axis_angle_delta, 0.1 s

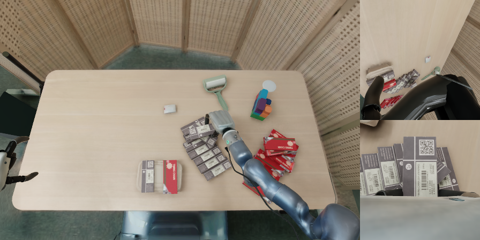R 490 -145 88, -14 48 -86, 96 27 -1, 46, tips -19 94 119, -37 131 137, -41 83 88, -49 72 68, -62 80 53. L 323 440 295, 50 -48 -72, 85 13 51, 99, tips 18 66 136, 29 151 139, 31 77 82, 45 70 68, 61 81 61. Camera 223 -27 897, 36 1 -93, 2 -100 0

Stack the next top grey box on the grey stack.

right position: 0.0 0.1 0.2; rotation: -0.26 -0.85 0.45 0.2; gripper: 2.8; thumb: 0.0 -0.1 0.1
